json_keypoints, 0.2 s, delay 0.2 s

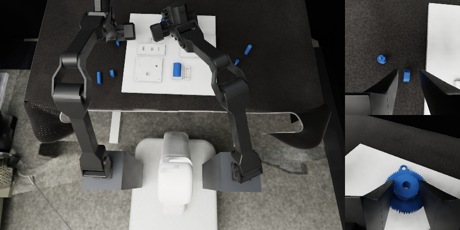R 591 20 67, 75 33 -57, 40 -92 -1, 30. L 527 238 66, 51 2 -86, 6 -100 1, 27. Camera -46 -7 838, 29 1 -96, 1 -100 0
{"right": {"points": [500.3, -19.8, 134.8, 580.7, 42.9, 66.8, 600.6, -3.1, 66.4]}, "left": {"points": [466.3, 235.7, 169.4, 528.9, 214.7, 66.5, 525.9, 261.6, 65.8]}}

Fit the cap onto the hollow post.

{"right": {"points": [511.6, 10.1, 122.3, 590.4, 74.7, 55.3, 610.3, 35.2, 55.2]}, "left": {"points": [490.1, 283.8, 160.7, 555.5, 264.7, 59.1, 552.1, 312.4, 59.2]}}
